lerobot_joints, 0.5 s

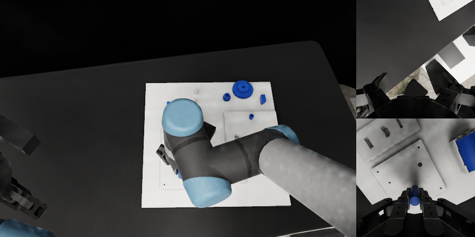R joints -172 -78 127 -139 -90 49, 418 -52 51, 0 0 -100, -65 -76 0, 15. L joints -204 -117 116 -90 -91 18, 330 249 317, 0 -2 -100, -66 -75 1, 85. Camera 116 16 900, 47 -9 -88, -20 -98 0
{"right_j1.pos": -171.6, "right_j2.pos": -78.5, "right_j3.pos": 127.3, "right_j4.pos": -138.7, "right_j5.pos": -90.0, "right_j6.pos": 49.0, "right_grip.pos": 17, "left_j1.pos": -203.7, "left_j2.pos": -116.7, "left_j3.pos": 115.9, "left_j4.pos": -89.8, "left_j5.pos": -90.9, "left_j6.pos": 18.1, "left_grip.pos": 100}

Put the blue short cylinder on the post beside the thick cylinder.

{"right_j1.pos": -171.5, "right_j2.pos": -77.9, "right_j3.pos": 127.5, "right_j4.pos": -139.4, "right_j5.pos": -90.0, "right_j6.pos": 49.0, "right_grip.pos": 0, "left_j1.pos": -203.7, "left_j2.pos": -116.7, "left_j3.pos": 115.9, "left_j4.pos": -89.8, "left_j5.pos": -90.9, "left_j6.pos": 18.1, "left_grip.pos": 100}
